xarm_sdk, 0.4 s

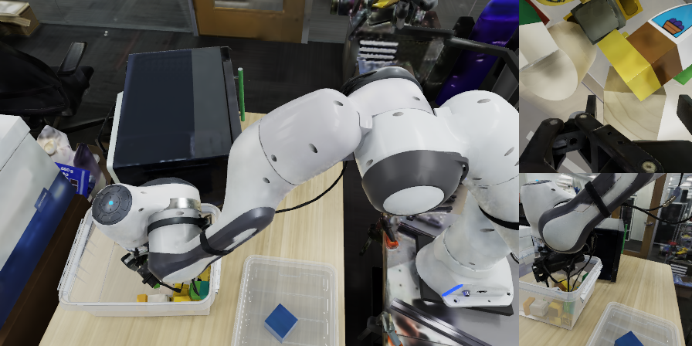R 712 94 44, 8 -21 -97, 52 84 -14, 77. Camera 396 413 849, 11 -59 -80, -98 -18 0
arm.set_servo_cartesian([711.7, 94.4, 43.8, -171.7, 10.2, 149.9])
arm.set_gripper_position(742)

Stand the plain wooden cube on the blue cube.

arm.set_servo_cartesian([717.2, 95.2, 42.0, -172.9, 10.5, 149.8])
arm.set_gripper_position(351)
